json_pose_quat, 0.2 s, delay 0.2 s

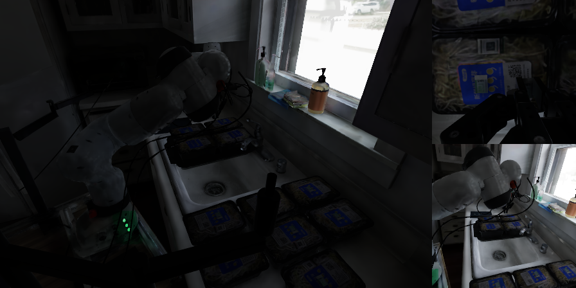R 599 182 155, -3 -10 -99, -96 28 0, 16. Camera -92 -675 673, 54 66 -53, 78 -63 0
{"arm": {"position": [0.599, 0.182, 0.155], "rotation": [0.043, 0.599, -0.799, 0.034], "gripper": 0.016}}

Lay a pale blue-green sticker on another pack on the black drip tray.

{"arm": {"position": [0.605, 0.102, 0.165], "rotation": [0.050, 0.605, -0.793, 0.059], "gripper": 0.000}}
